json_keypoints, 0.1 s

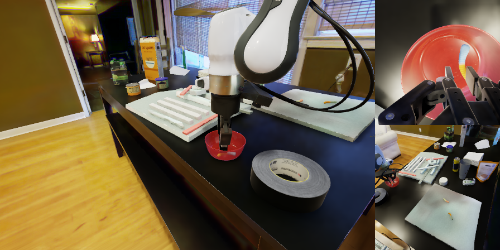R 479 153 29, 0 0 -100, -72 69 0, 23. Camera 180 503 337, 71 -53 -46, -62 -78 -6
{"arm": {"points": [479.6, 152.6, 148.5, 495.0, 137.8, 28.5, 463.8, 167.8, 28.6]}}

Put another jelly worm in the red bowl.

{"arm": {"points": [479.4, 151.4, 169.3, 494.7, 136.4, 49.2, 463.1, 166.7, 49.4]}}
